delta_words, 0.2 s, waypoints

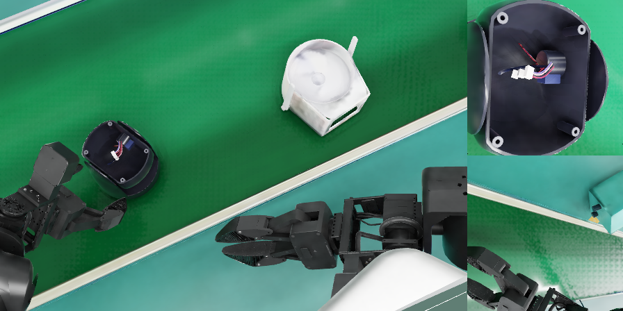R -11 860 93, -90 44 -3, -38 -74 56, 24. L -225 996 216, 38 80 47, 80 -3 -60, 92. Camera 1055, 0 97 26, 100 0 0

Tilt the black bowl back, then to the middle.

R right 0 tipaway 0 open 1 L left 21 up 36 near 20 tipleft 1
